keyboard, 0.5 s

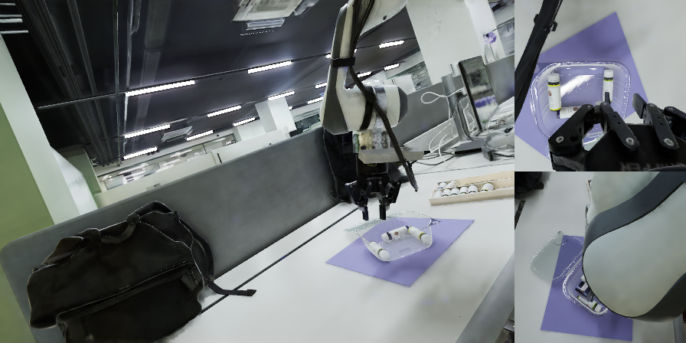R 233 257 666, -29 96 -1, -96 -29 2, 36. Camera 372, -2 5 100, 93 36 0

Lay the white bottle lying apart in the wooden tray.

> a2 f11 w7 x1
